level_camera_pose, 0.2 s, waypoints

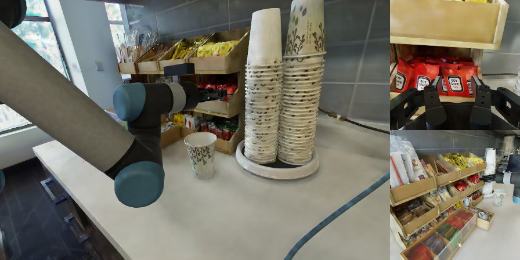R 52 121 582, 70 14 70, 71 -7 -70, 46. Camera 327, -4 38 93, 100 10 0
R513530396570514570571493430046

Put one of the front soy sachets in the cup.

R514531397571514569571493430046
